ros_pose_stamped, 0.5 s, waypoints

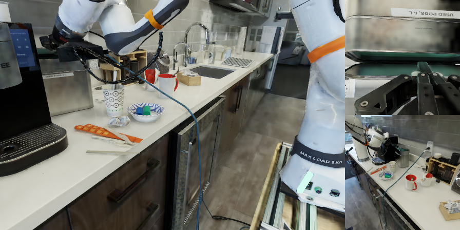R 834 235 241, 85 -15 -50, 17 99 0, 0. Camera 87 641 336, 48 -78 -40, -84 -54 5
pose: {position: {x: 0.8340, y: 0.2346, z: 0.2408}, orientation: {x: 0.074, y: 0.864, z: -0.044, w: 0.497}}
gripper: {position: 0.0000}

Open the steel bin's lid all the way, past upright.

pose: {position: {x: 0.8373, y: 0.2366, z: 0.2379}, orientation: {x: 0.074, y: 0.864, z: -0.045, w: 0.497}}
gripper: {position: 0.0003}
